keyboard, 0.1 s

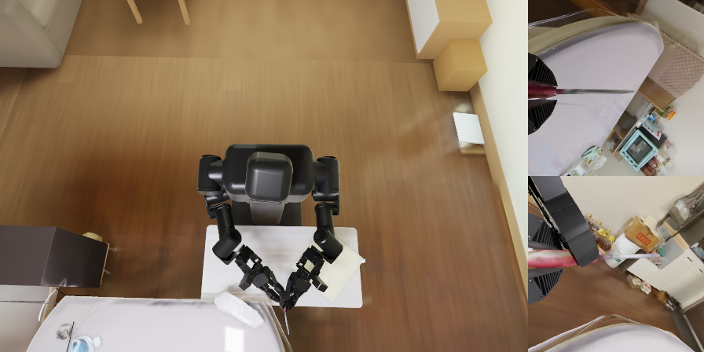R 71 1400 -52, 68 26 -69, -67 60 -43, 19. L 85 1379 -87, -54 25 -81, -74 -61 30, 14. Camera 1595, 0 94 33, 100 0 0

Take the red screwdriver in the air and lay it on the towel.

R> a1 z25 L> d1 x14
